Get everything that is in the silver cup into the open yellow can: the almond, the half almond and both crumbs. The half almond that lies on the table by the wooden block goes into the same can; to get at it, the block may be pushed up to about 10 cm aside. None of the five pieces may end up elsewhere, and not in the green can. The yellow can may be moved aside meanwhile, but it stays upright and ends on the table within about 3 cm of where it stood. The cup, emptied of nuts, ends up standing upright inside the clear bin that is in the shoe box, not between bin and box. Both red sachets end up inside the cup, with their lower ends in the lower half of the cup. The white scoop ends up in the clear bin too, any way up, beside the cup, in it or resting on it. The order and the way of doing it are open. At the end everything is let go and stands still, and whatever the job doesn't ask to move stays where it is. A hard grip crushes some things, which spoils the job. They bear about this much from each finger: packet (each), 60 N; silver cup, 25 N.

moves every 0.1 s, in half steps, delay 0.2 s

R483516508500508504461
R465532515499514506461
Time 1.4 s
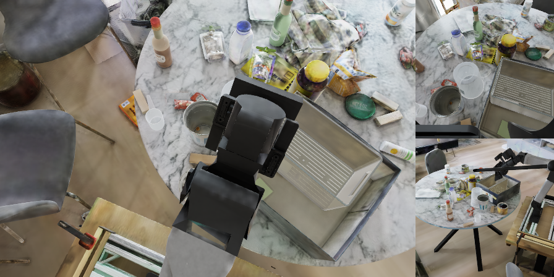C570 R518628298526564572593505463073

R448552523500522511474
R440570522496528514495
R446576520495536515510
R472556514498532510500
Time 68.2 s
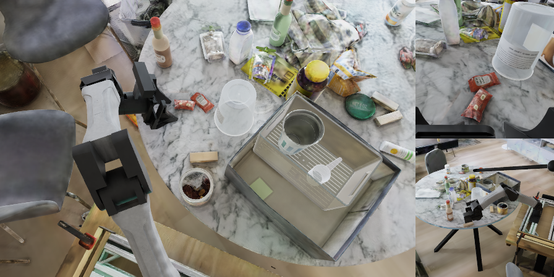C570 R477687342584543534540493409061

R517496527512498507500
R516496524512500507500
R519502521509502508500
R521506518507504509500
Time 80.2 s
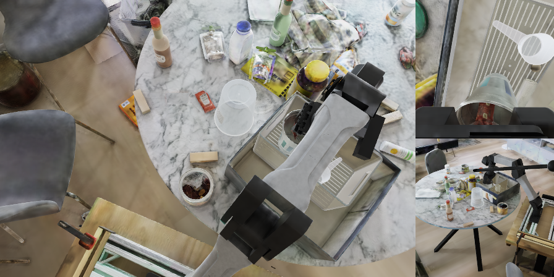C570 R552663323511597520458523412022

R499514497500498504511
R500514496
R498512495499498506500
R498510495498498506500
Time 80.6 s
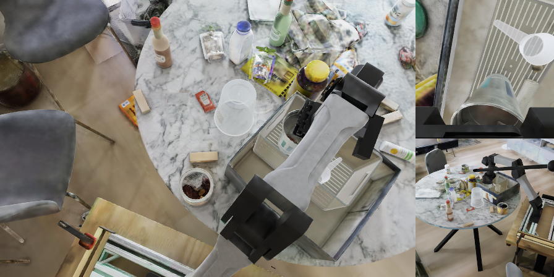C570 R553663324511597521458524412039

R498510495
R498510495
R495502496
R497494497
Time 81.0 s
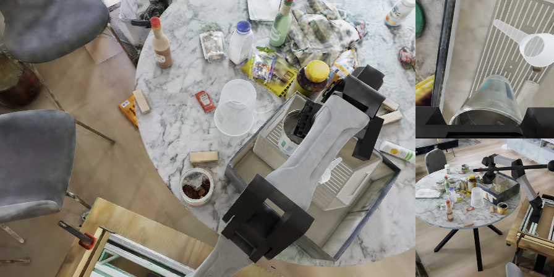C570 R553665323510597520458523412038

R499492497
R500492500
R502492501
R502492501
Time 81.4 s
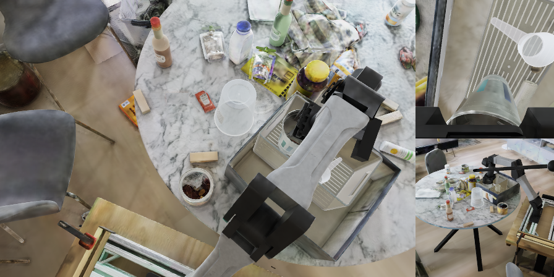C570 R552666323508598519459521411038

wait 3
R502472501506500496500
R502448501510500491500
R501418503516500489500
R501388503522500485500
R491374505523498482500
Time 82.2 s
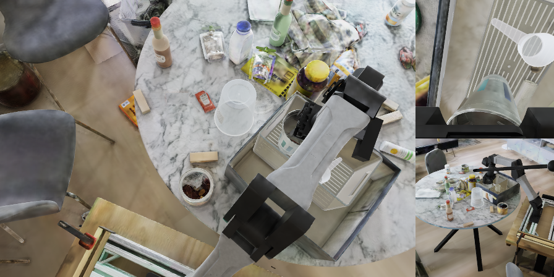C570 R552665323509598520459522412038

R481378505520496480500
R455398504510490476495
R433420504500486474495
R419440506493484475494
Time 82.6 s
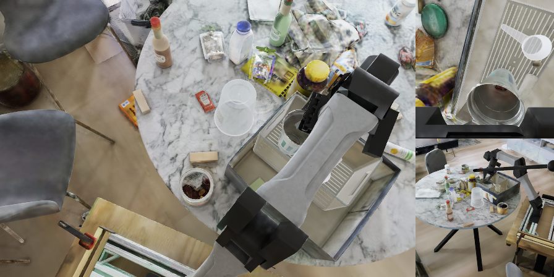C570 R553650324516594529461533414037

R411458505490484474494
R415472500486486472494
R420480493484488471494
R423482501488488468494
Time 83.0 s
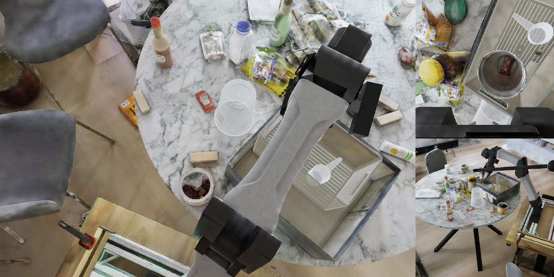C570 R539641326523592530474536410024

R421486501488488468495
R423488501488490468495
R452486501493496475494
R454492500495496476495
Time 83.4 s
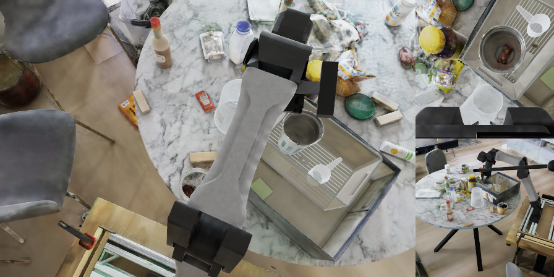C570 R525641327532591526489531405015

R448498499493494475496
R436502502493492471495
R447494505497494477500
R446502509498492475500
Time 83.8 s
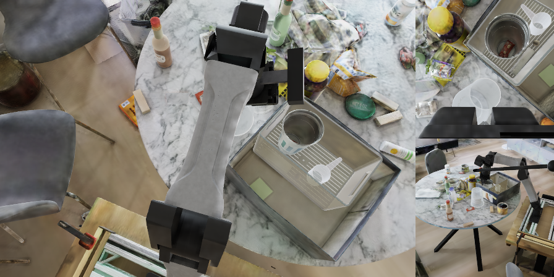C570 R515642328540589523499526403000

R451510512497494472500
R448520514496492470500
R442534527497488468500
R441554535492486468500
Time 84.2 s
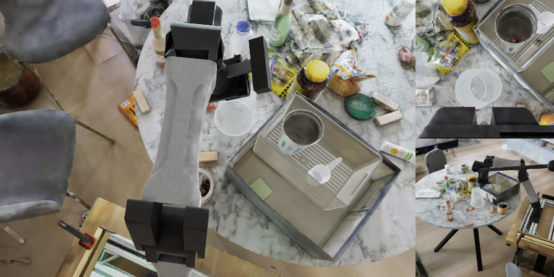C570 R505644330547585524510522403000

R455568539492488468500
R471580546492488468500
R480578550495488467500
R483576554497486468500
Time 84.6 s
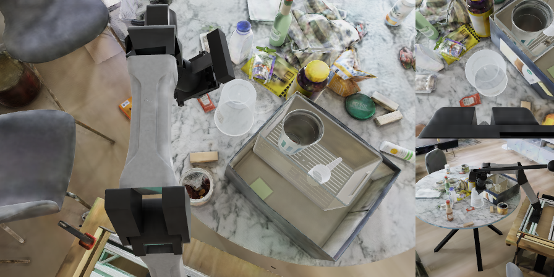C570 R494651334556579526523516404000

R489576554497486468500
R494570550497486472500
R499560543500488476500
R501548538501490478500
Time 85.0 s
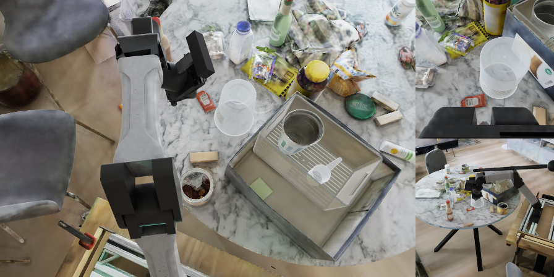C570 R491663340564572527531508405000

R500538530502490481500
R498536525500492485500
R496534520499492487500
R497534516498494488500
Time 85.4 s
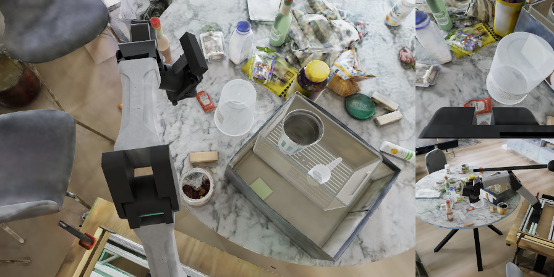C570 R491669345568567530536505407000

R498534514498496488500
R497534512498496490500
R497534512498496490500
R495530511500496491500
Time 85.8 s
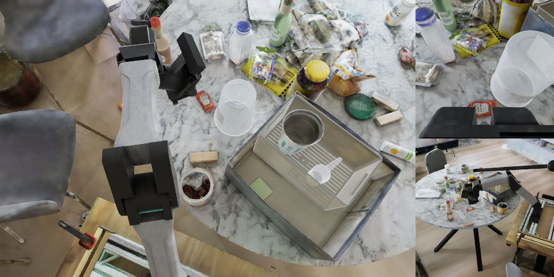C570 R492672347569565531539503408000

R494522508499496493500
R496518505499496493500
R497518503499498493500
R496518500498498495500
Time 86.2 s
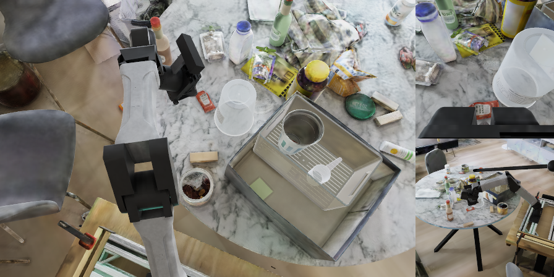C570 R492674348570564532540502408000

R496520500
R496518498
R496514498
R501506498
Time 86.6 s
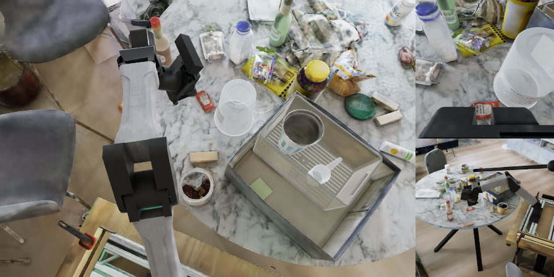C570 R492675349570563532541502409000

hold
R502496501
R502496501
R502496501
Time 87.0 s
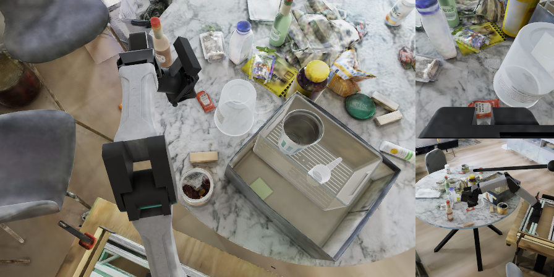C570 R491677348571563532541500409000

R500496500
R502496501
R500496500
R500496500
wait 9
R512510503
R522524505
R527536508
R533542510
R529538513
R522536519
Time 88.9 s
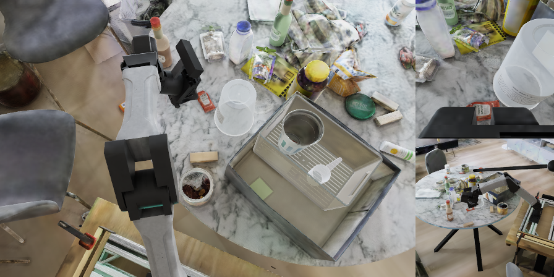C570 R493680348571563532541499409000

R513538515
R508540512
R506542507
R505540504
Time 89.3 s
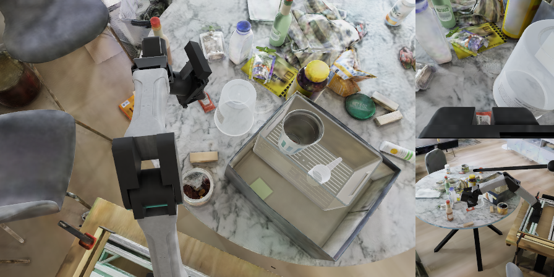C570 R498682350572561533540501409000

R488538503
R471534502
R455532504
R447524505
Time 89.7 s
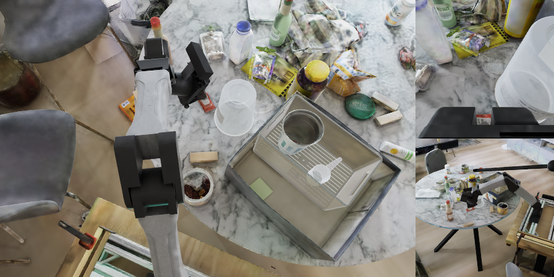C570 R498684351572561533541501409000

R455516504
R461514500
R470514498
R473518497
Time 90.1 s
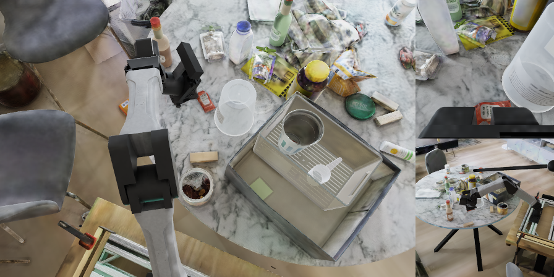C570 R491685352571562534542502409000

R481518494
R479518493
R480516496
R481516498
